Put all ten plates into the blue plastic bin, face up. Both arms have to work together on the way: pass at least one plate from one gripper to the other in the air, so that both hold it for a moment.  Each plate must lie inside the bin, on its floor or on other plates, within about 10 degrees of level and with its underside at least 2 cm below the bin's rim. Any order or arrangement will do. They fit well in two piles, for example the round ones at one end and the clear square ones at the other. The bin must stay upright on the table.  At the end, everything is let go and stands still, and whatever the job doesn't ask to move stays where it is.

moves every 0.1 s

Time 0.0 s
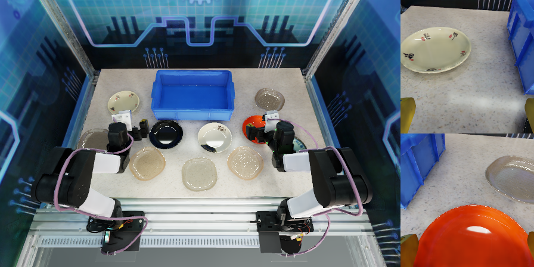C560 R563689374484543589598496520096 L426687374493539592600497509097

L507509494494504495460
L513517488487509490460
L515509483484512483460
L512493482485512477471
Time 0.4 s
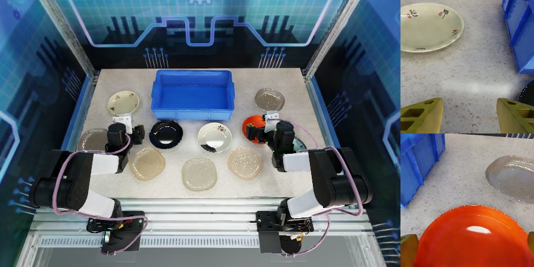C560 R563689374484543589598496520096 L428692370503550586599489503041

L510472486487511473480
L510461490487512471494
L511461489486512472500
L512465486484512473500
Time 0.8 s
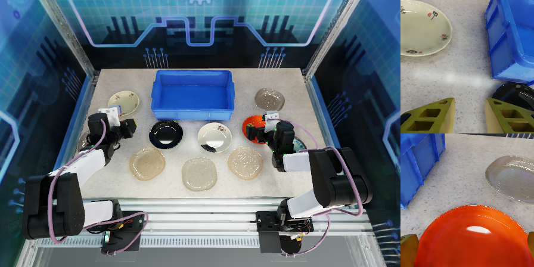C560 R563689374484543589598496520096 L427680370521554581594465499028

L516478483482511474500
L517485482481511476500
L520498479479510478500
L522508477477509480500
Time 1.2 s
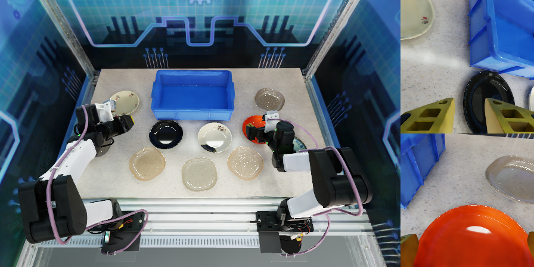C560 R563689374484543589598496520096 L430676366539560570585447499028

L523518477475508482500
L522521477474507484500
L520516482477506487500
L519512485480506489500
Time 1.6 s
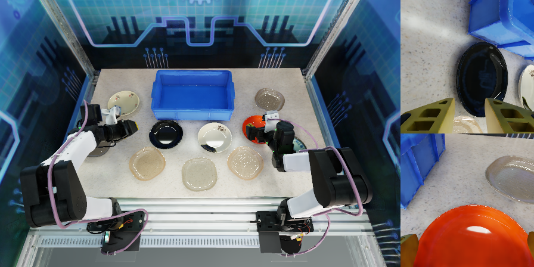C560 R563689374484543589598496520096 L434683361549569553578438508028

L517508488484505492500
L517506489487505493500
L515502491491504494500
L512499494493503495500
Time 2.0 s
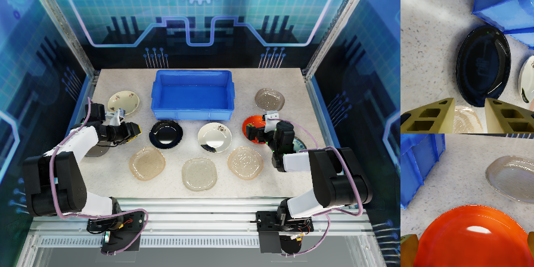C560 R563689374484543589598496520096 L437687358554573542575436515028

L510496497496502496500
L509495498497502496500
L508495498498502496500
L507495499498502497500
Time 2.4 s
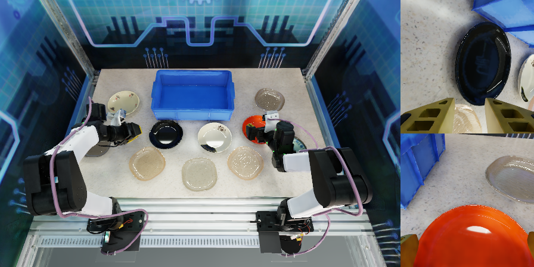C560 R563689374484543589598496520096 L438687358554573541575436516028

L507495499498502497500
L507495499498502497500
L506495499498502497500
L504497498499501497500
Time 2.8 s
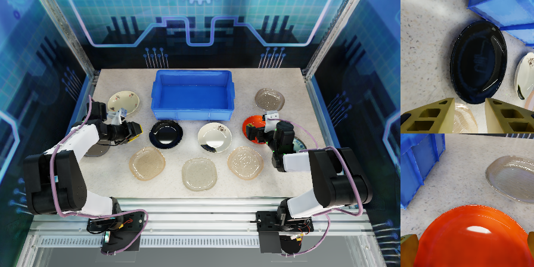C560 R563689374484543589598496520096 L439686358556573539574434516028

L502499498
hold
hold
hold
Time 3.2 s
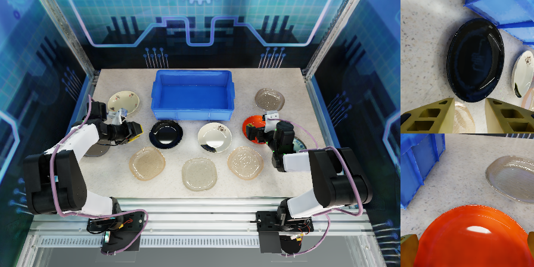C560 R563689374484543589598496520096 L439686358558572539573433516028

hold
L500507501498501500500
L501512502495501500500
L504525505491503500500
L507533509488504499500
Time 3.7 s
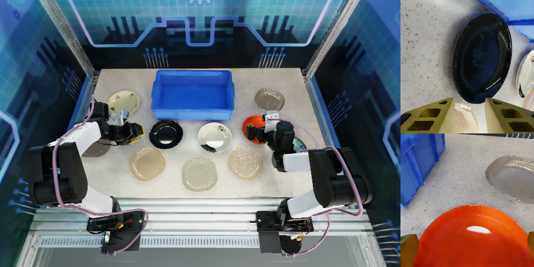C560 R563689374484543589598496520096 L440690358559573534572433519028

L508534510488504499500
L507532509490504500500
L505521507494503500500
L504513506497503501500
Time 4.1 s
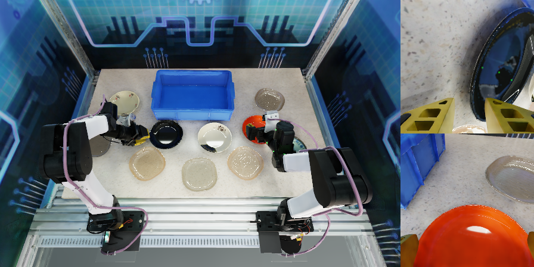C560 R563689374484543589598496520096 L442701360561576521572435526028

L502506504
L501502503
L500501503
L500501503
L499502502
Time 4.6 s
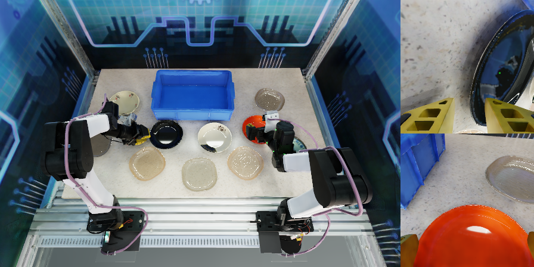C560 R563689374484543589598496520096 L443702361561576521572435526028

L499502502
L504504503500503501500
L509505504500504501500
L513504504500505501500
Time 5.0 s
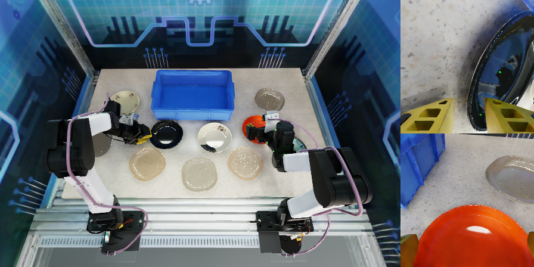C560 R563689374484543589598496520096 L445703362562576518572436525028

L514504503501505501500
L509502503501504501472
L505501502501502501472
L501501499499501501490
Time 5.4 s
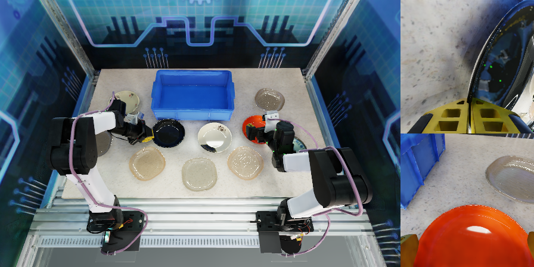C560 R563689374484543589598496520096 L448703363563576516573435521004

L499504495497500501500
R495507490491498507460 L499493493
R490515480483496514460 L499483492499500502500
R490495478481497523460 L499466486500500501497
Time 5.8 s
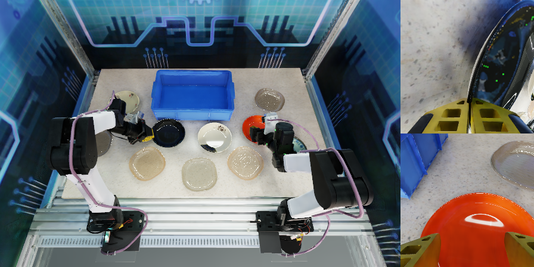C560 R562693371480551584598503521053 L448701362563576515573435522003

R492469480483499530471 L499452479502500501497
R492445487486502535480 L500444470501501500498
R488436490487503537494 L501445465499501498498
R475448484481503538500 L501438476499498495498
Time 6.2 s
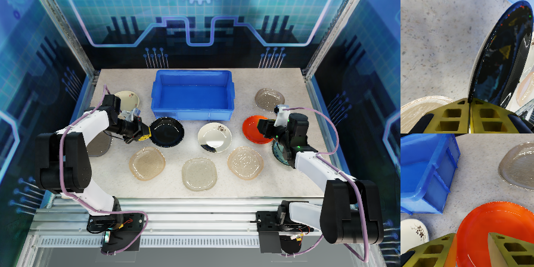C560 R562678369469549581594529518029 L449688357563576517573435520003

R465461479477502537500 L500429490501495493498
R454471475473501536500 L508418512507489491498
R446473473472501535500 L514413524511484491498
R444471473472501532500 L539434517509483489498
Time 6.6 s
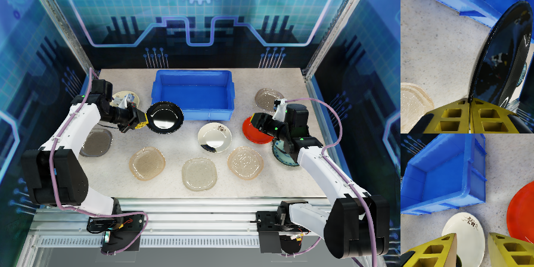C560 R548666364452553570577563505029 L451665360565571527568430522003

R445468474472502530500 L561455507506484489498
R449465477475502527500 L571478500503487490498
R452466479476501524500 L565491503503485491498
R460471482479500519500 L549506511501485494498
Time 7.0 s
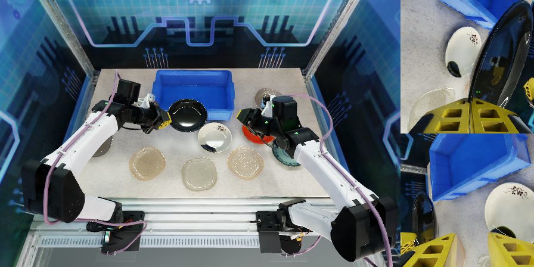C560 R532657358439554558560579490029 L475662356568568527562426526003

R466476486482500515500 L539514515500486497498
R476485490486500510500 L526508518502488497498
R482490492489499507500 L517506517503490498498
R490492494493499505500 L507500514504492498498
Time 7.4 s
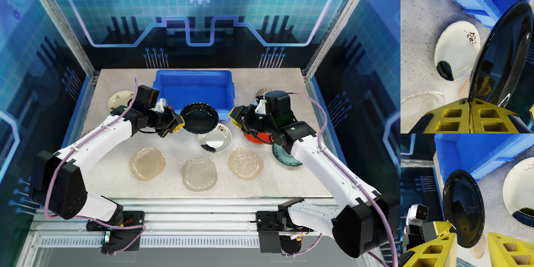C560 R525653356434555551553583480029 L485666356567569529561428533003

R493492496496499504500 L502495513506494498498
R495492497498499503500 L500495512506495498498
R495492497499499502500 L499495511505495498498
R495492497 L499496510505496498498
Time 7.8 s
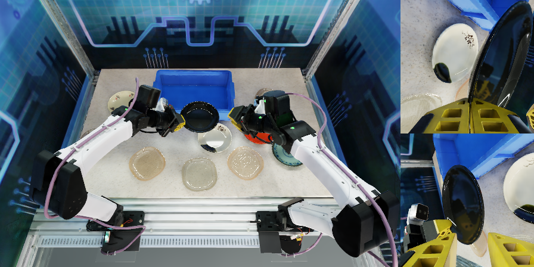C560 R524653355434555550552583478029 L485666357566568530559427534003

R495492497 L499496510505496498498
R496492499 L499496509505497499498
R498494499 L500494507505498499498
R499497499 L500494505504499499498
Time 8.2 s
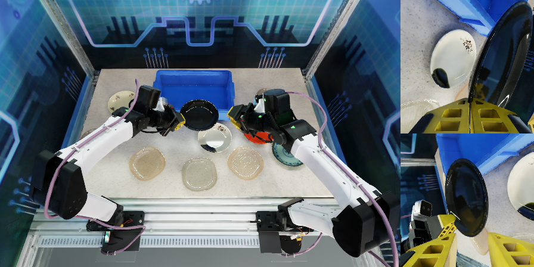C560 R523651355433554550551583478029 L485666359566567534558426533003

L500495503
L500496500
L499497500
L499498499
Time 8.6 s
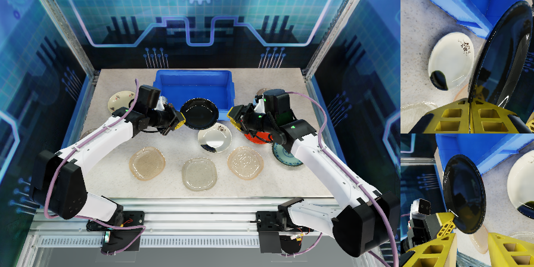C560 R523651355432555549551583478029 L485666360566566535558425532003

L499498499
L499498499
L499497499
L500497499
L500498499
L500498499
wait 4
R494506503498498500500
R489512506496497499500
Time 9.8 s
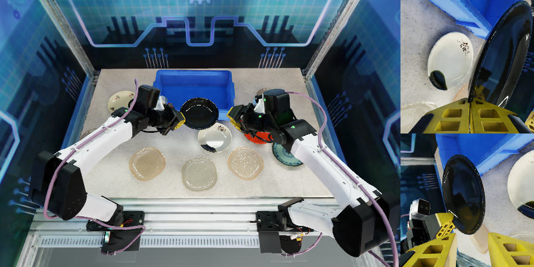C560 R523651355432555549551583478029 L485665360566566535558425532003

R480523510492495497500
R474532513489494496500
R478529511491495496500
R485522508493497497500
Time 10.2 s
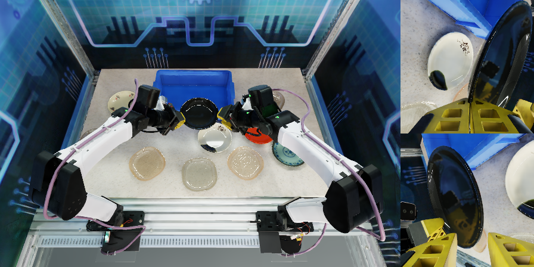C560 R515659358432562539555579473029 L485665360566566535558425532003

R493512504497499498500
R497506503
R499506501
R500506501
R500506501
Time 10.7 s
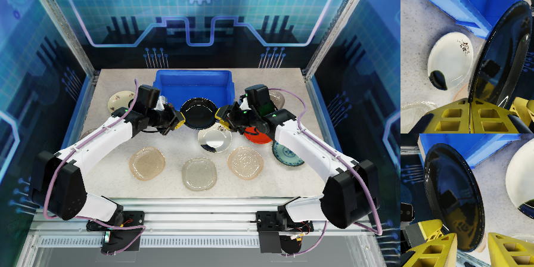C560 R514660359432562538556578473029 L485665360566566535558425532003

R500506501
R496509503498499499500
R492511505497499498500
R489512507497498498500
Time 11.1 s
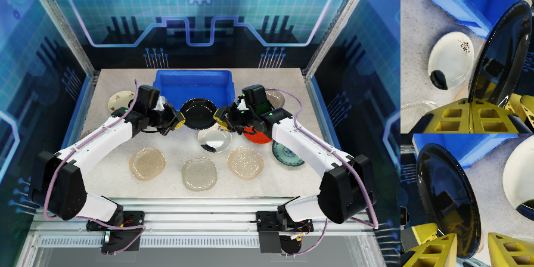C560 R512663360432564535557577471029 L485665359566566535558425532003

R488511507497498498500
R492508505498499499472
R495505503499499499472
R497501502500499500489
